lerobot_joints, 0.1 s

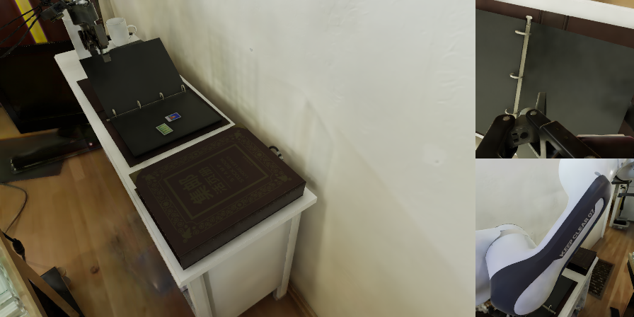R joints 31 54 11 -80 -25 116 52, 534 370 130, -7 -34 -94, -3 94 -34, 76. Camera 182 -589 570, 50 52 -69, 70 -72 -3
{"j1.pos": 30.9, "j2.pos": 54.3, "j3.pos": 10.5, "j4.pos": -80.1, "j5.pos": -24.6, "j6.pos": 115.8, "j7.pos": 52.4, "grip.pos": 86}

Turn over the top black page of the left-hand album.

{"j1.pos": 34.1, "j2.pos": 61.1, "j3.pos": 8.3, "j4.pos": -74.4, "j5.pos": -27.1, "j6.pos": 118.9, "j7.pos": 55.5, "grip.pos": 86}
